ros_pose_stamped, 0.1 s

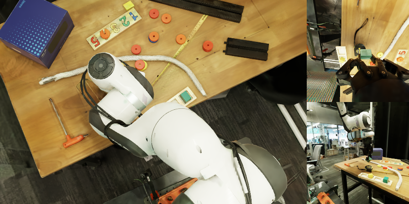R 502 93 104, 3 -8 -100, 98 22 1, 39. Camera 178 119 1277, 21 -9 -97, -39 -92 0
pose: {position: {x: 0.5022, y: 0.0928, z: 0.1039}, orientation: {x: 0.624, y: 0.780, z: -0.021, w: 0.038}}
gripper: {position: 0.0392}

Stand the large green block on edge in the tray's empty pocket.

pose: {position: {x: 0.4730, y: 0.0605, z: 0.1165}, orientation: {x: 0.615, y: 0.788, z: 0.020, w: -0.018}}
gripper: {position: 0.0000}
